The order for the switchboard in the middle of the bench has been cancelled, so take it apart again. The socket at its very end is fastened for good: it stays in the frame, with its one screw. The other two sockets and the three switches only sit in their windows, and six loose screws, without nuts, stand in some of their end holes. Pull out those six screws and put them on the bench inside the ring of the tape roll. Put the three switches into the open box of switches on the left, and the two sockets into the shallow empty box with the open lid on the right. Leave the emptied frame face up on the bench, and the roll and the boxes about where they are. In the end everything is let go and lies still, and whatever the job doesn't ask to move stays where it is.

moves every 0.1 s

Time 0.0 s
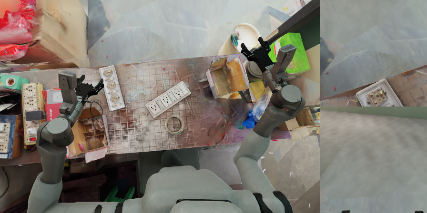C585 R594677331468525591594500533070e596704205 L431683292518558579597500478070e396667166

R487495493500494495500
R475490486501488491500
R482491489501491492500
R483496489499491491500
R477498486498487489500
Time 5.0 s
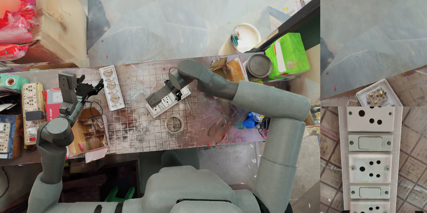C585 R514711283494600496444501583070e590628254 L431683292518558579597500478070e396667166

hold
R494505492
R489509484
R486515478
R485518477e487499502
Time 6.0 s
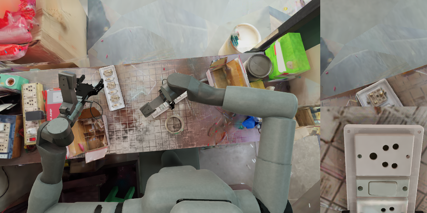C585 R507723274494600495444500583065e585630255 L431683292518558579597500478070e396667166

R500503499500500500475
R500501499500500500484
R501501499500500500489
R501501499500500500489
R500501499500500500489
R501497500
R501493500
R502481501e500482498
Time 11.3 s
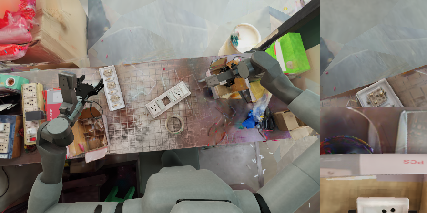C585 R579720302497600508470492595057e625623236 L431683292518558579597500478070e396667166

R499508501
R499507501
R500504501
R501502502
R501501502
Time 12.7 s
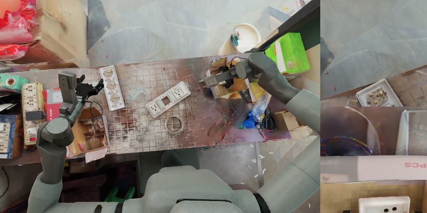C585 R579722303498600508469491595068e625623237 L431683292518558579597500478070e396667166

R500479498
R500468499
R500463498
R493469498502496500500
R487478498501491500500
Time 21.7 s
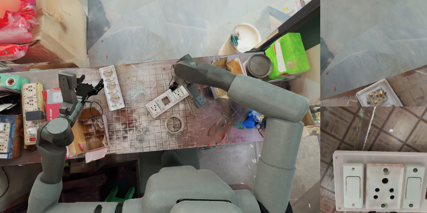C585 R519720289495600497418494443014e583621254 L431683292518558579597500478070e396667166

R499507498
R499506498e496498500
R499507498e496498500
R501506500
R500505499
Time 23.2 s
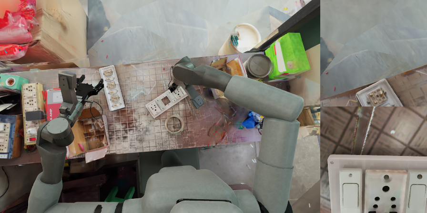C585 R519724289495600497418494443013e581622254 L431683292518558579597500478070e396667166

R500504499
R500507499
R500506499500500500495
R500505498500500500495
R500505497500500500495
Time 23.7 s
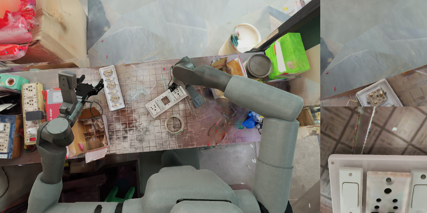C585 R518725290494600498418494443007e581623254 L431683292518558579597500478070e396667166

R500504496499500500495
R501504496499500500495
R501503497
R501503497
R501503497
R501497499499500500508
R501491500
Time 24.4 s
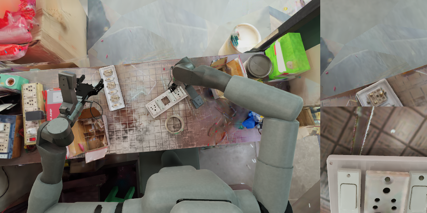C585 R518725289494600497418493442003e581623254 L431683292518558579597500478070e396667166

R502482502
R502475504
R501483504
R501493503
hold
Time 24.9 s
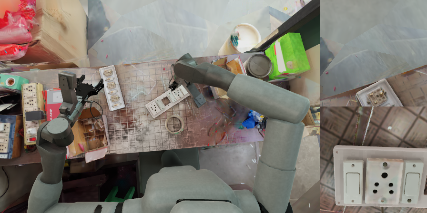C585 R519718290494600497418493443003e582618253 L431683292518558579597500478070e396667166

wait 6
R499495487
R499491474499500499500
R500488469498499497500
R500487470497499495500
R499488470497499495500
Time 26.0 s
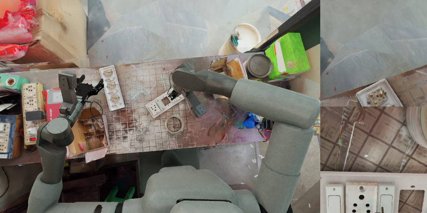C585 R518713277498600492418494443003e582610250 L431683292518558579597500478070e396667166

R499490470497499495500e496489496
R500491469496499494500e497493497
R497492467496499496500
R498495467497499496500
R499496467496499495500
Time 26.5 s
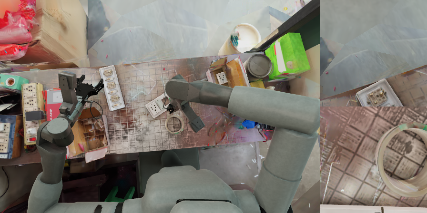C585 R518709260506599485417497444003e579605248 L431683292518558579597500478070e396667166

R500498468496499494500e495501500
R500500468497499495500e498506503
R498505464495499497500
R500508467495499496500
R500506481497499497500
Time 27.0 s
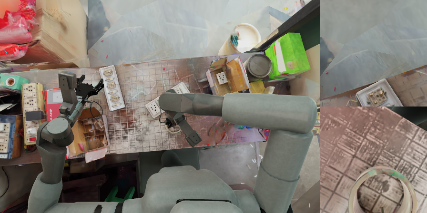C585 R518710244514597478418499443003e575605248 L431683292518558579597500478070e396667166

R502513489499499497500e498513506
R503519491499500498500e500519509
R502519488497500499500
R502511493
R502510496
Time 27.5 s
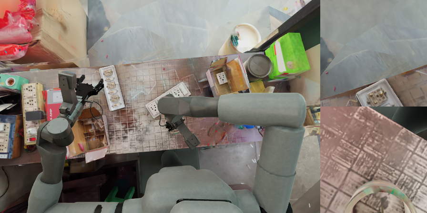C585 R519717241517596477418501443003e575610250 L431683292518558579597500478070e396667166

R501511496
R502511496
R501509496
R501508497
R501508497e503512504
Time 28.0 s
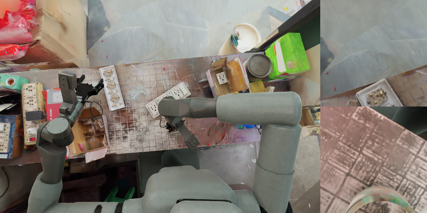C585 R520721240517596477418501443003e575613251 L431683292518558579597500478070e396667166

R502509497e503513504
R500506496
R500503498
hold
hold
hold
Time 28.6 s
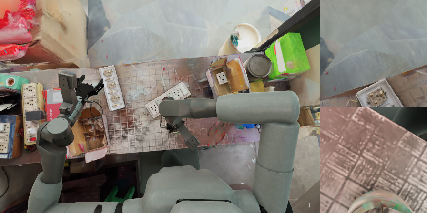C585 R521723239517596477418501443003e576615252 L431683292518558579597500478070e396667166

R499501499500500500514
R499501499500500500507
R497489502
R495477506
R492470514
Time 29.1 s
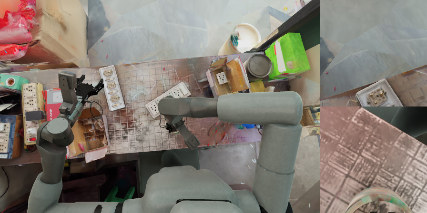C585 R520717240518595475418500443010e576613251 L431683292518558579597500478070e396667166

R492471518
R492483526503500503500
R492495533505500505500
R494502535505501505500
R494505533504501505500
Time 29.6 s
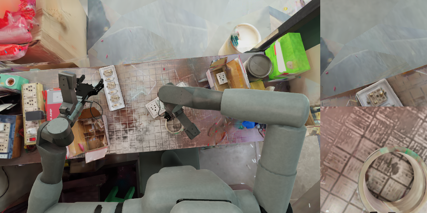C585 R516712254512598482418499442010e577612251 L431683292518558579597500478070e396667166

R493507533504501506500
R493508532504502506500
R494508532504502506500
R494508532504501506500
R497505519502501503500
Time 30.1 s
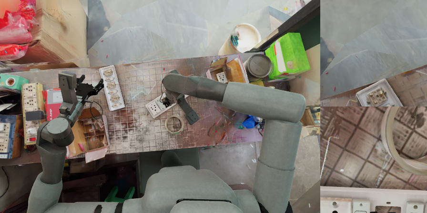C585 R514716270503599490418496443010e580619253 L431683292518558579597500478070e396667166

R497504516502501503500
R496504520503500503500
R497505520502501503500
R497503511e503511502
R498502509501501502500
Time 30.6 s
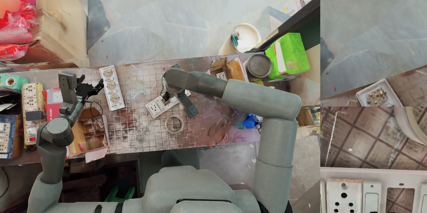C585 R512718278498600493418495443010e581624254 L431683292518558579597500478070e396667166

R497502510
R498502510501500502500
R498502509
R498502507501501501500
R499501508
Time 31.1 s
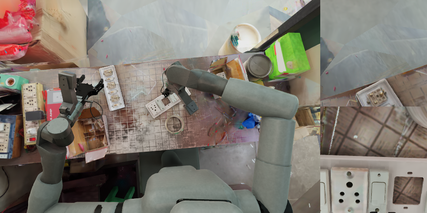C585 R512719282496600495418494443010e582627255 L431683292518558579597500478070e396667166

R498501507501500502500
R498501507
R499501504
R499500502
hold
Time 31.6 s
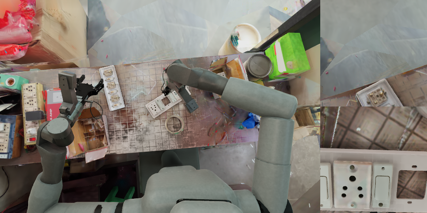C585 R511720284495600496418493443010e582629255 L431683292518558579597500478070e396667166

hold
R500509499500501500500
R500517498500502500500
R501517498
R501511498
R500505500500501500495
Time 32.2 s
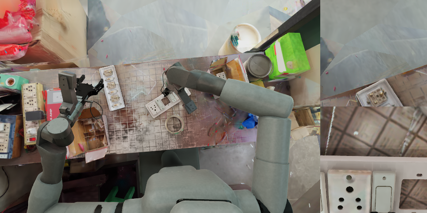C585 R511725284494600497417493444008e582632255 L431683292518558579597500478070e396667166

R500503500500501500495
R501503499500500500495
R501502499
R501502499
R501502499
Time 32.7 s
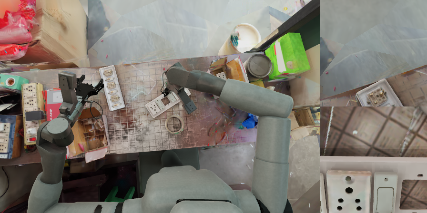C585 R511725284494600497417493444003e582632255 L431683292518558579597500478070e396667166

R501496500499500500508
R501490502
R502481504
R502475505
R501483504
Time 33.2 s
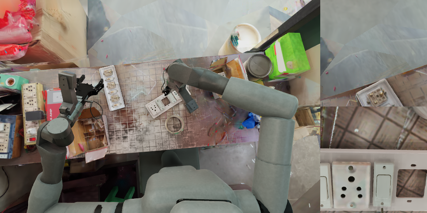C585 R511718284494600495417492444003e583628255 L431683292518558579597500478070e396667166

R501493503
hold
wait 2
R502492487500500499500
R503486473499500498500
R501489481
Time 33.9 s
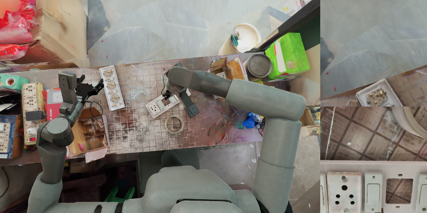C585 R512715278495600494417493445003e584623254 L431683292518558579597500478070e396667166

R502490482499500497500
R504488473498500496500
R501490482499499497500
R501493481499499497500
R503493472498500496500
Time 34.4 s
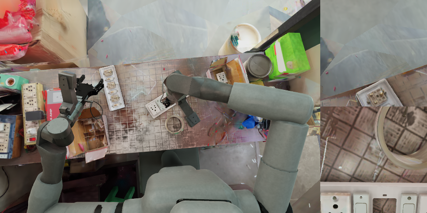C585 R513711267501600491416496446003e583616252 L431683292518558579597500478070e396667166

R501494479498499497500
R502497479498499497500
R503498470497499496500
R501498478498498497500e490485495
R501502479499499496500e489487495
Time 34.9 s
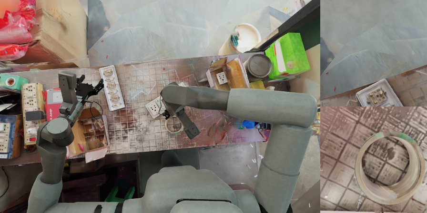C585 R514709255507599486417498445003e581611251 L431683292518558579597500478070e396667166

R504505473498500495500
R503504478498499497500
R503511489499499498500
R502517492499500498500
R503519489498500498500
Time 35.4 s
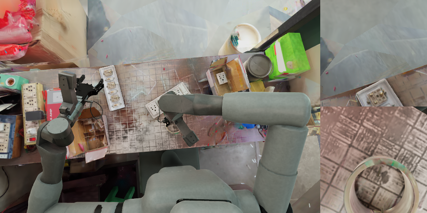C585 R516714247511598483416500445003e578611251 L431683292518558579597500478070e396667166

R502514492
R501512495
R500511496
R501510496
R501508497
